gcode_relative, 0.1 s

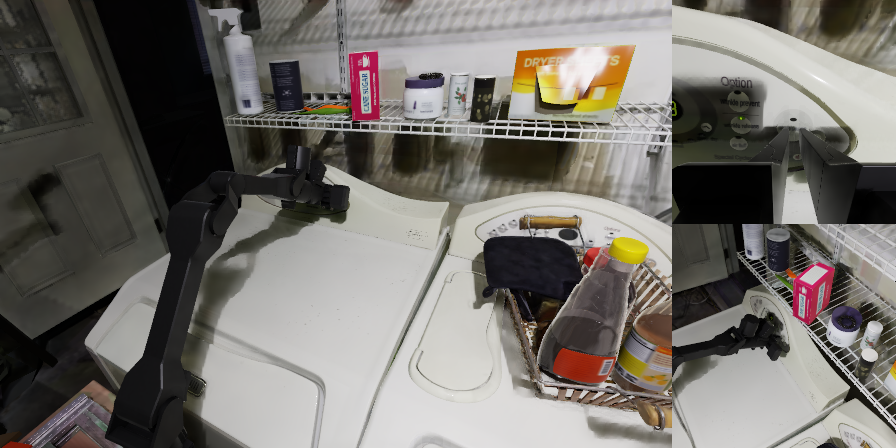R 651 79 97, 87 3 -49, 4 -100 1, 8. Camera -76 -383 507, 74 45 -51, 48 -87 -7

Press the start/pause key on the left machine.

G91 G1 X-3.4 Y0.4 Z4.7 A0.0 B0.0 C0.0 S50.4
